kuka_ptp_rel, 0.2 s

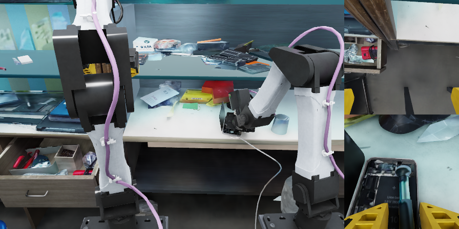R joints 16 110 43 30 24 16, 444 -166 19, 82 -20 -54, -23 -97 1, 27. L joints 13 77 98 -84 6 11, 274 263 288, 45 -1 -89, 1 -100 1, 93. Camera -370 113 510, 88 -2 -48, -2 -100 0

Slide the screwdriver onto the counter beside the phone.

R: PTP_REL {A1 0.08, A2 0.00, A3 0.01, A4 0.07, A5 0.20, A6 -0.19}
R: GRIP(22.3)
